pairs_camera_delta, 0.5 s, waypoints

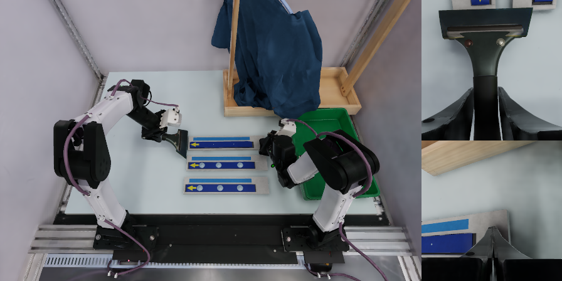R 206 -2 962, -12 -61 78, 93 20 31, 0. L -187 -16 904, 51 43 74, -1 87 -50, 28. Camera 858, -2 -51 -86

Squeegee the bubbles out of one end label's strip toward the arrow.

R: position x=+2 y=+7 z=+4 rotation rx=-2.0 ry=+0.5 rz=-0.8 | L: position x=+0 y=-1 z=+2 rotation rx=+0.2 ry=+0.0 rz=+0.1 grip=-28
